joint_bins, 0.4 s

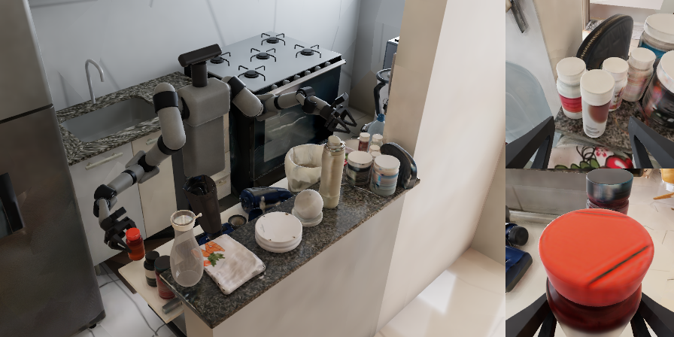R joints 45 11 75 -124 25 17 -78, 228 -483 109, 91 24 -34, 25 -97 0, 53. L joints 37 48 72 -144 86 51 19, 382 446 279, 90 25 -35, 27 -96 0, 62. Camera 1431 -1022 1284, -62 55 -56, 67 75 0

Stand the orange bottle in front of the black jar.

124 119 124 129 117 122 125 39 125 123 127 127 124 131 124 174
